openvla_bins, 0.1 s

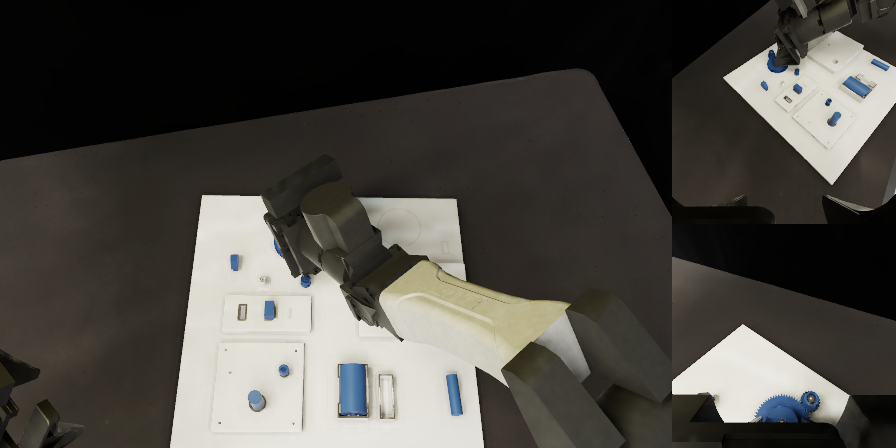R -53 20 790, -51 -34 79, 80 -53 29, 39. L -279 177 548, 49 -14 86, 71 63 -31, 74. Camera 744, 3 -46 -89

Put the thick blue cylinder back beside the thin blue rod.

129 131 127 125 131 128 137 128 128 128 128 128 128 255
